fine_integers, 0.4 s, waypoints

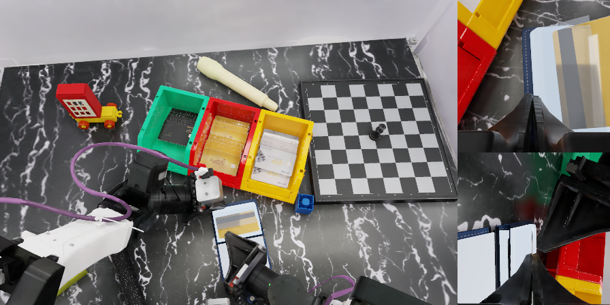R 255 -11 36, 60 75 -29, 38 6 92, 0. L 333 -1 27, 5 -91 -41, -100 -6 1, 0. Camera 133 -8 753, 40 -2 -91, -7 -100 -1
25527,-1060,3604,10620,20956,17027,36,33287,-57,2686,15681,-14730,10077,0

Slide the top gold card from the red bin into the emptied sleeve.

26440,-1109,3523,10719,20857,16811,0,32759,143,2117,15988,-14628,9582,0
